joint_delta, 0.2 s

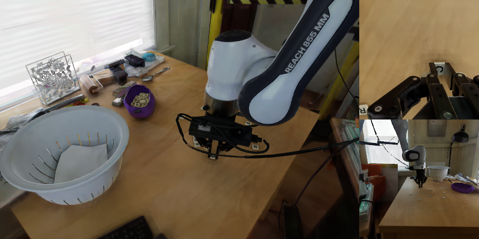R joints 10 23 -7 -139 8 163 86, 484 14 22, 0 0 -100, 100 1 0, 17. Camera 471 475 521, 19 -75 -64, -97 -26 1

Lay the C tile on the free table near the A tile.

R500493501488503511499489
